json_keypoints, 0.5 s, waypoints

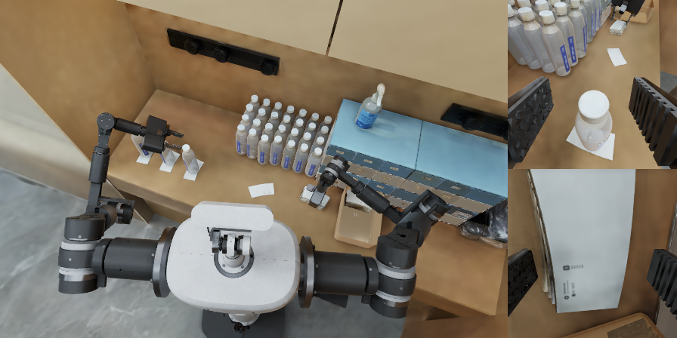R 423 -310 44, 19 -5 -98, 90 -40 19, 80. L 535 297 247, 5 -87 -50, -100 -6 0, 54. Camera -155 -48 1346, 47 2 -88, 7 -100 1
{"right": {"points": [400.6, -303.9, 161.8, 378.5, -290.5, 34.5, 467.8, -330.1, 53.8]}, "left": {"points": [528.9, 401.1, 306.6, 498.1, 294.9, 246.9, 572.3, 299.4, 246.9]}}

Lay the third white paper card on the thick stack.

{"right": {"points": [400.2, -304.6, 191.8, 378.3, -290.7, 64.4, 467.9, -330.0, 83.8]}, "left": {"points": [529.6, 400.5, 306.2, 498.9, 294.7, 246.1, 572.0, 299.2, 245.5]}}
